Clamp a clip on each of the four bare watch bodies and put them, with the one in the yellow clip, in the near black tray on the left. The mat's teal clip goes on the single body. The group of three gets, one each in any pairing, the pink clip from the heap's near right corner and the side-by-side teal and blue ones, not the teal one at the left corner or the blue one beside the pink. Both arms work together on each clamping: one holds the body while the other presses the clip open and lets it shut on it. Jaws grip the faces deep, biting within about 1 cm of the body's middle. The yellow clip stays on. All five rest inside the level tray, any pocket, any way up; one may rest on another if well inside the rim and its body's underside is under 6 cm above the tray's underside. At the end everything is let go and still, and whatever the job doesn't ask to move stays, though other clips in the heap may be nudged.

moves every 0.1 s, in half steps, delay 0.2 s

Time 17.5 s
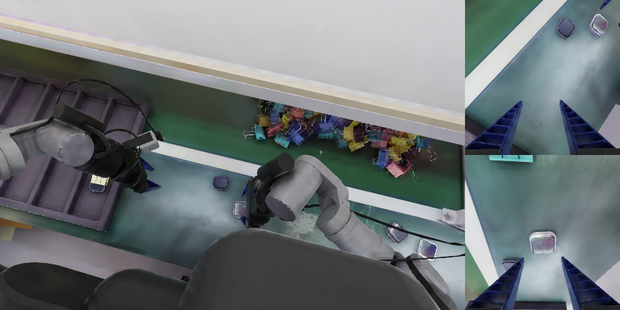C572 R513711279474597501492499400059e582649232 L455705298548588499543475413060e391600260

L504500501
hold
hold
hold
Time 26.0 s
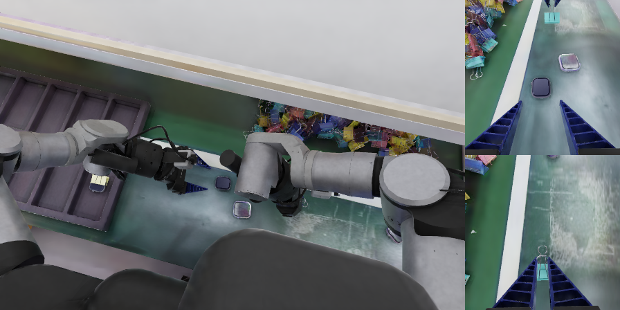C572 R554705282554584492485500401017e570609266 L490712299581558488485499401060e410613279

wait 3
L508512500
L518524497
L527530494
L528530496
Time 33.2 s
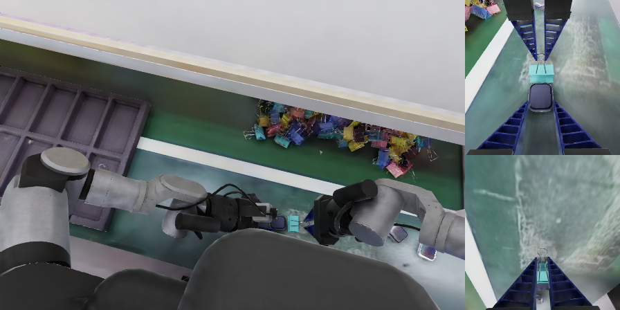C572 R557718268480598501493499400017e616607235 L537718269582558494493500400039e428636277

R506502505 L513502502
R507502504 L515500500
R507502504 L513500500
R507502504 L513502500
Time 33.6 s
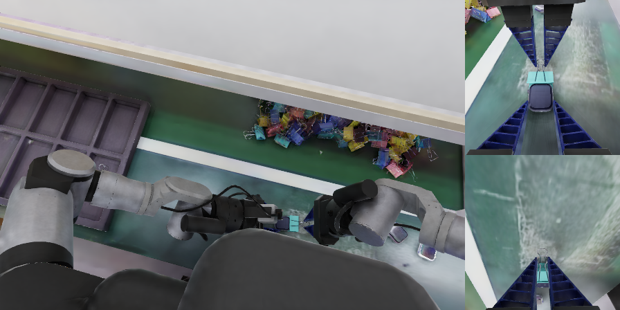C572 R557718268480598501493499400017e616607235 L540718269582557495494500400039e430637276

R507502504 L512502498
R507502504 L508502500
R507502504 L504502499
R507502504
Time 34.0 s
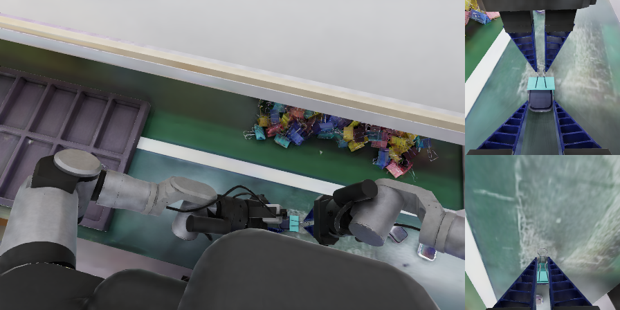C572 R557718268480598501493499400017e616607235 L543718269582557495494500400039e432638277

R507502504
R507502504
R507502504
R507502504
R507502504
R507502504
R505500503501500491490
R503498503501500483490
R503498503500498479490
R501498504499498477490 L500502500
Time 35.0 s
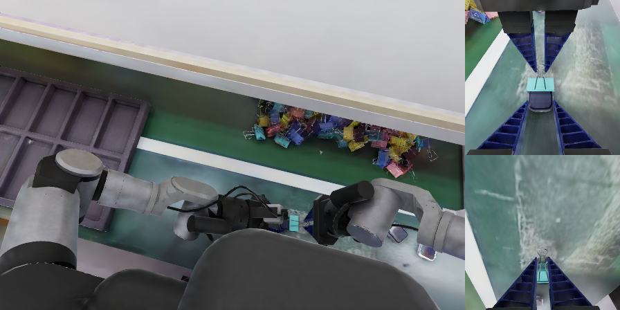C572 R557718268484599501492500400017e615607237 L543719269582557495494500400039e433638277

R499498502499498477490
R499496504500498479490
R497498505499498484517 L500502500
R497498503500498485517
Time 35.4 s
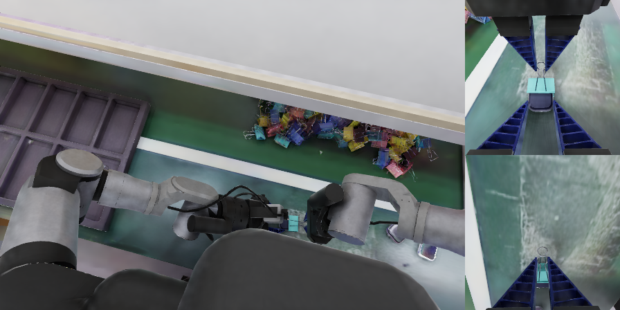C572 R557717268500600500492500400017e610608243 L543719269582557495494500400039e433638277

R497500505501500491514
hold
R500482500 L499498498
R498462501 L498496499
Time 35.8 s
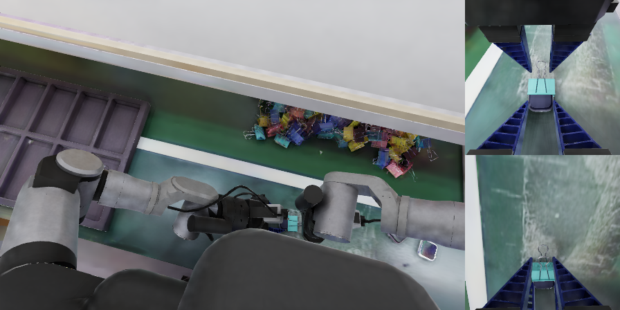C572 R556717268508600499493500400032e606609247 L543719269582557495494500400039e433638277

R522450504500498500494 L488486502
R544448506502498499494e536466468 L480476504
R533470505e526484475 L487482504
R523488506499496498500 L475474508500498500490
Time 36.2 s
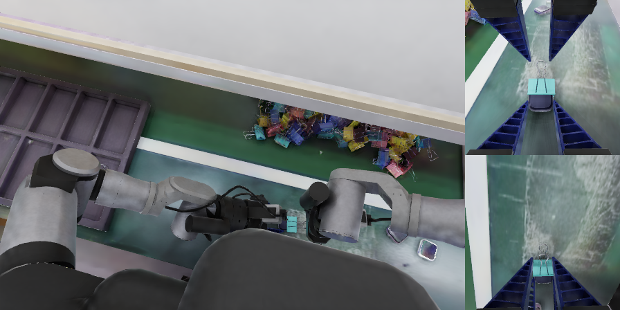C572 R558711268509600499494499400031e608605247 L543718269582557495494499400039e432637277

R533492513500490494500 L454460514501494502490
R530494516503496495500 L469468514
R527500515500494494500 L467478516499490498490
R535502519501488491500 L448480528499484498490
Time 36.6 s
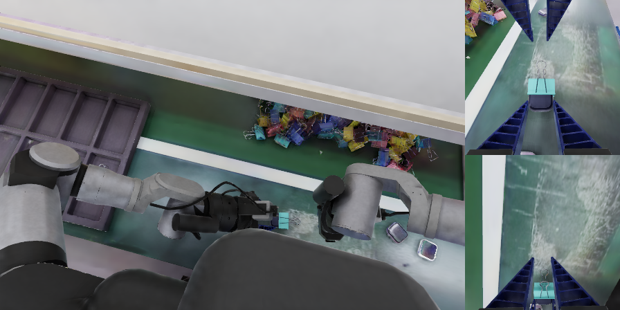C572 R565706269511599500498500400028e611602243 L536712270581558497496500400039e424632277

R531502518502492493500 L449488526498486501490
R530502516500492494500 L456488526500484500490
R536500521501488491500 L445490533500480500490
R531500518502492493500 L448494528500482500490
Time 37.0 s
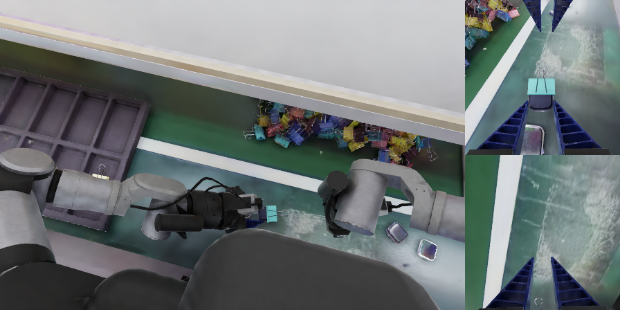C572 R570706272515599502505501400027e611601243 L527708275582557504505499400039e415630273

R531502518501492491500 L451492530500484500490
R536502521501488491500 L443490532500480500490
R529500518500490494500 L451494530502484499490
R531500518502492493500 L452494527500484500490
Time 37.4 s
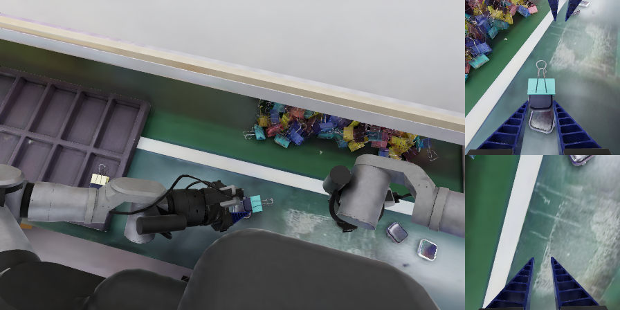C572 R575706276520598503511501401027e611600244 L517707280581557513516499401039e407628267

R536502521501488491500e501508498 L443492534500480500490
R530502516500490492500e501508496 L450494528500482500490
R529502518502492493500 L450494528500482500490
R532500522502488493500 L442490535500480500490
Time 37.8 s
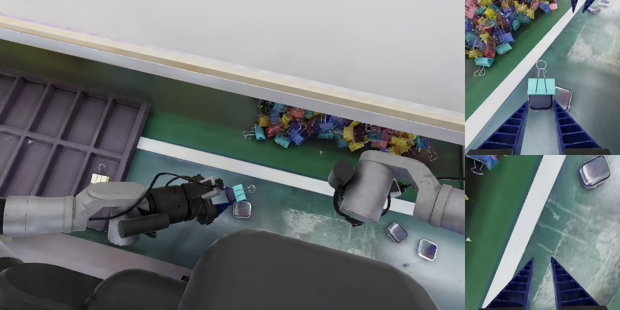C572 R582707280525597506521500402027e611600244 L505706287578557525531499405039e398626257

R528500517500492494500 L450494528500484500490
R531500518501492491500 L452494527500484500490
R536502521501488491500 L442494535500480500490
R530502516502490493500 L449496530502484501490
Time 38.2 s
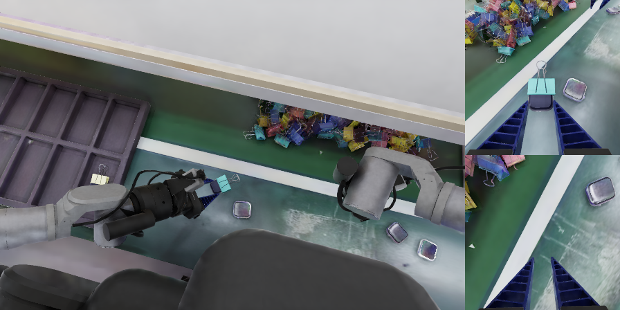C572 R587707283529595509528500404027e611600244 L495705293574557534543499410039e393623250

R531500518502492493500 L448498528502484501490
R536502521501488491500 L440496535500480500490
R531500518501490491500 L449498530500484500490
R528502517500492492500 L449498530501484502490
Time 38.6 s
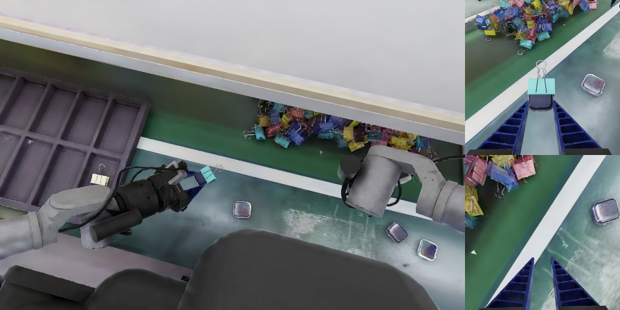C572 R593707287533594512537499407027e611600244 L484705299569557544554499416039e390622242

R532502522501488491500 L439498533500480500490
R531500518502490493500 L449498530500484500490e495500468
R529502514500490494500 L451500530501484502490
R536500521501490491500e504512493 L442498535502478499490
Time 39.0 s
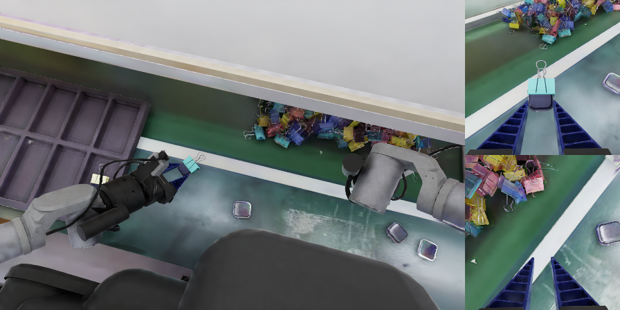C572 R598708290537592515543498410027e611600244 L474704304564558551563499423039e388620237

R531500518502492493500e506512492 L448500528500482500490
R528502517502492493500 L448500528500484500490
R536502521501488491500 L442498535500480500490
R529504514500490494500 L448502528500482500490
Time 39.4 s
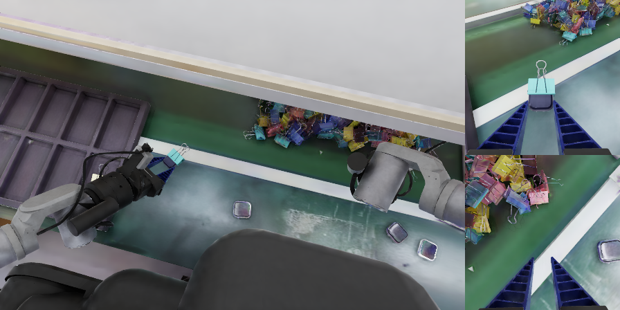C572 R604708294540589519550496414027e611601243 L462705310556558560573499432039e388621231

R529504514500492494500 L449502530500484500490
R535504519501488491500 L440502535500480500490
R530502516501490491500 L449500530502482499490
R529504512500492494500 L450500528500482500490
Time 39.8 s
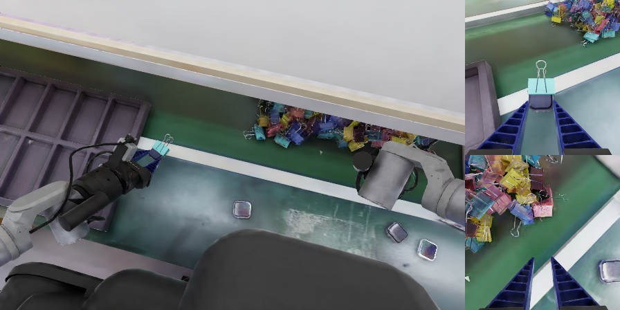C572 R610709298543587523557494418027e611602243 L451705316548558566582499442039e388621228

R532506517500488492500e503516491 L441502533500480500490
R529504514500490492500e503516491 L449500530501484502490
R526504515502492493500 L448502528500482500490
R532502522502488493500 L440500535500480500490
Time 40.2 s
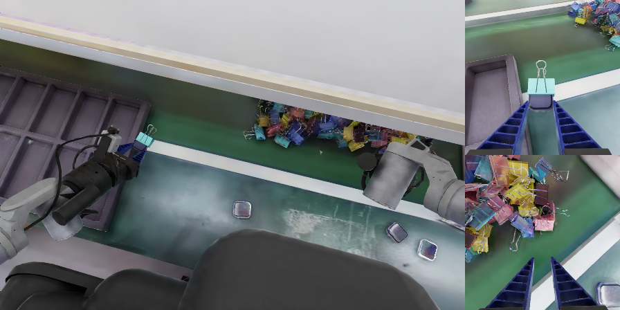C572 R616710301546585527563490423027e611603243 L440706322539558572588499453039e388622226

R529504514500492494500 L447500531500482500490
R526504511500494494500 L456498528502486501490
R520504511501492496500 L460498527502486499490
R521504508501494496500 L461498524500486500490
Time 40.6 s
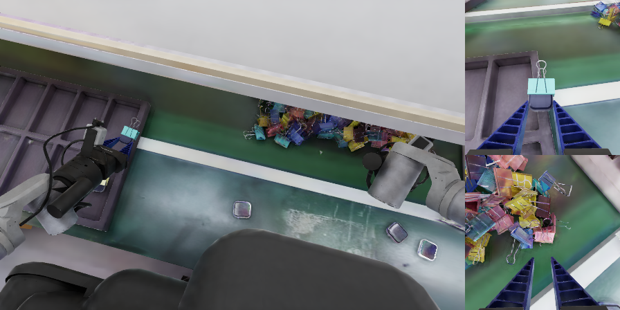C572 R621710305547582531568488428027e611605242 L429706327529558576593499464039e389623226

R519502507501496496500 L471496521500490500490
R516502504 L478496517502492499490
R509502503499496498500e502512493 L481496514502494499490
R509502503e502512493 L485498513500494500490
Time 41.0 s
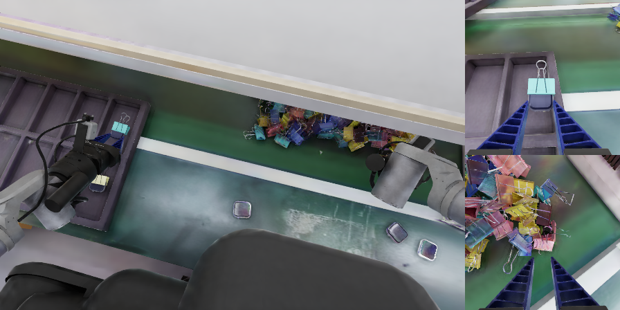C572 R624711306548581534571487430027e611605242 L423707331524558578596499472039e389624227

R509500503501500498500 L485496513
R510498505 L487496512500496500490
R507500504499498498500 L486498510
R509500501 L488496510502496499490
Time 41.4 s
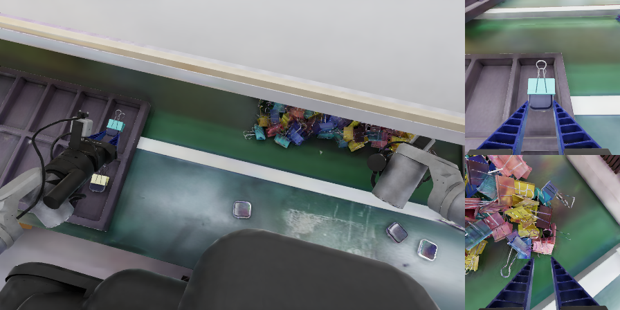C572 R626711307548580535572486432027e612607241 L419707333520558579597499476039e389624228

R506500500 L492498509
R504500501 L495498506
R504500501 L499496504
L501496504
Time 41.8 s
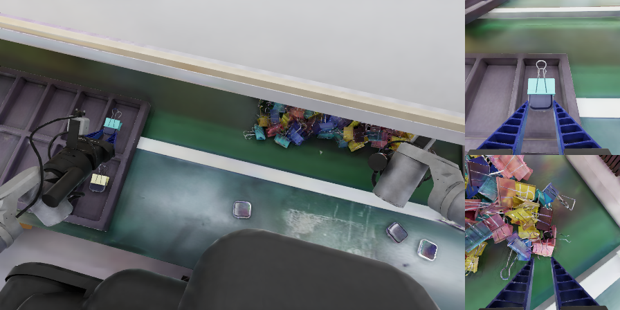C572 R626711308548580535573486433027e612607241 L417707334519558579597499478039e390625228

L501496504
L501496504
L501496504
L501496504
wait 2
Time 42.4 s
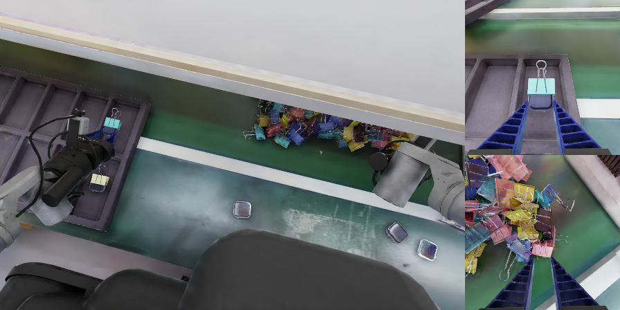C572 R627711308549580535572485433027e612607241 L417707334519558580597499478039e390625228

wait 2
L501514502
L501528504501502502490
L504538499
L501536498
L501534498
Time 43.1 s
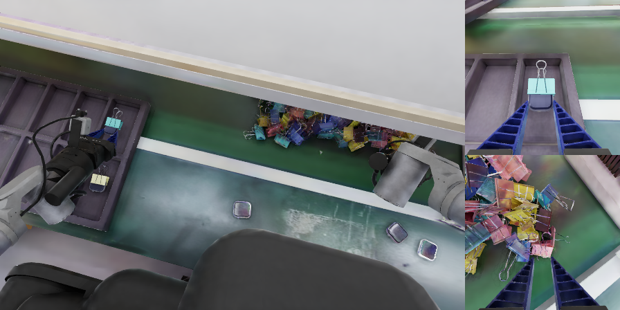C572 R627711308549580535572485433027e612607241 L417709335519557580597500477039e391627229

L501534498
L501528498
L501522498
L501512498498502501514
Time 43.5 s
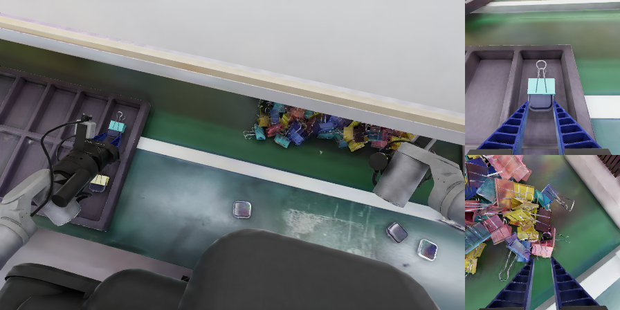C572 R627711308549580535572485433027e612607241 L417716335519557580597500477039e394632229

L503506497498502499505
hold
L501504498
L501504496
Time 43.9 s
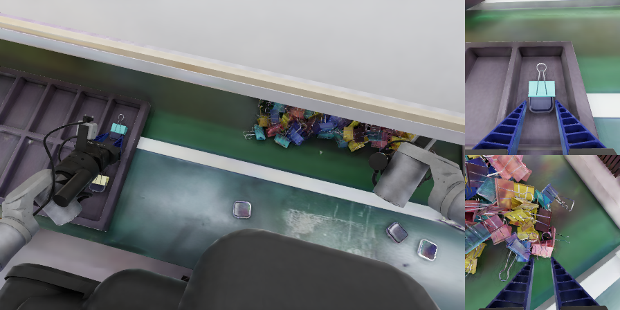C572 R627711308549580535572485433027e612607241 L417717335519558579597500477045e394632230

L501504498
L501504498
hold
hold
L500482500
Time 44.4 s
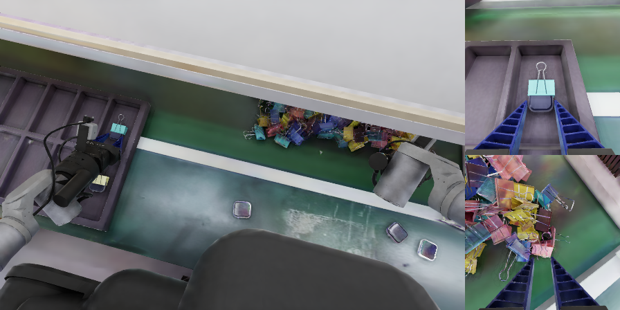C572 R627711308549580535572485433027e612607241 L417718335520558579597499476043e394632230

L500464500
L500446500
L501436498
L523450485502512501524
L544470474502522501524
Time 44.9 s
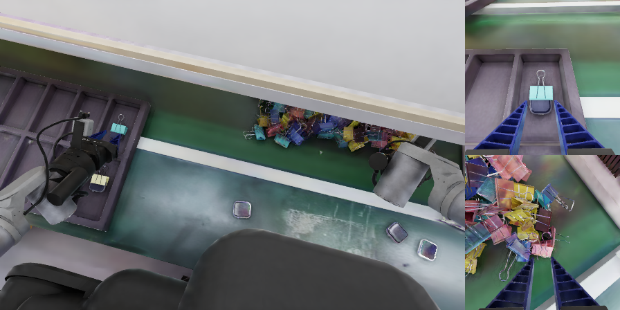C572 R627711308549580535572485433027e612607241 L418710335520558579597499476043e391627230

L554488465500526500513
L558496464498526501500
L557502460499526502500
L557500462501528502500
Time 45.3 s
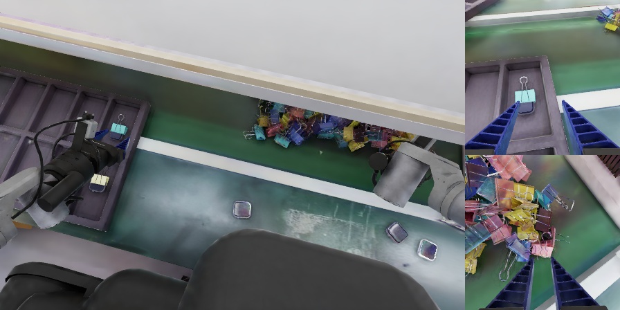C572 R627711308549580535572485433027e612607241 L427704330531557576593499463067e388620229

L557500462500528500500
L557500462500526500500
L558500464500526500500
L560498465500528500500
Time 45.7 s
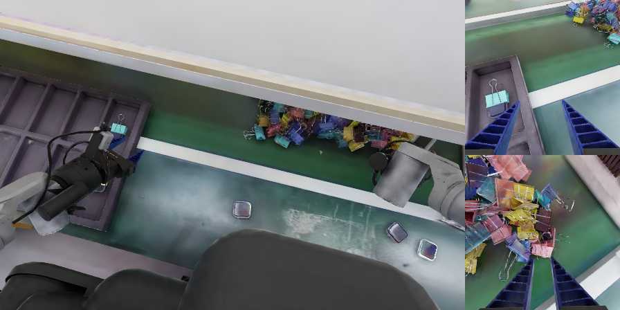C572 R627711308549580535572485433027e612607241 L438704322545558568584499445067e387617230

L560498465501528502500
L560498463501528502500
L560498463500528500500
L558498464502526499500
